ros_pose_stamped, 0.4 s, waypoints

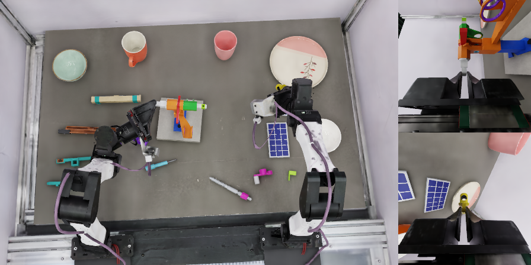R 470 -317 117, 61 22 -76, 73 21 65, 9. L 419 112 176, 46 -89 1, 1 -1 -100, 12. Camera -14 -11 1441, 26 -1 -97, -5 -100 0
right_pose: {position: {x: 0.4695, y: -0.3170, z: 0.1166}, orientation: {x: 0.560, y: 0.753, z: 0.288, w: 0.189}}
right_gripper: {position: 0.0086}
left_pose: {position: {x: 0.4192, y: 0.1121, z: 0.1757}, orientation: {x: -0.166, y: 0.683, z: -0.691, w: 0.168}}
left_gripper: {position: 0.0124}

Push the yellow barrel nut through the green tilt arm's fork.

right_pose: {position: {x: 0.4960, y: -0.2623, z: 0.1324}, orientation: {x: 0.491, y: 0.735, z: 0.422, w: 0.202}}
right_gripper: {position: 0.0000}
left_pose: {position: {x: 0.4193, y: 0.1121, z: 0.1761}, orientation: {x: -0.167, y: 0.684, z: -0.690, w: 0.168}}
left_gripper: {position: 0.0000}
